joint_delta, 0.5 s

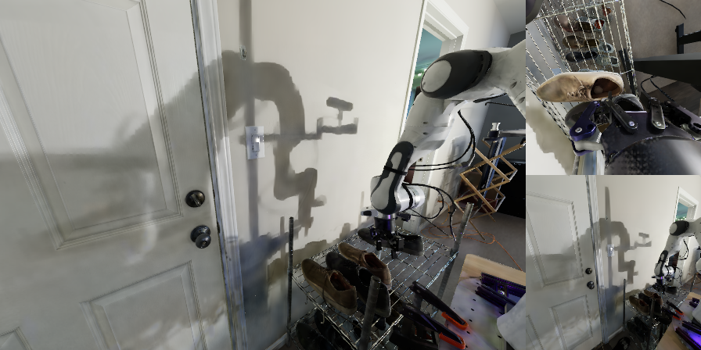R joints -36 37 2 -138 -14 162 -87, 337 -226 -67, -20 6 -98, -90 37 21, 66. Camera 142 553 476, 79 -55 -26, -57 -82 -4

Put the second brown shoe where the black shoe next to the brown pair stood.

R500509512519523471477499
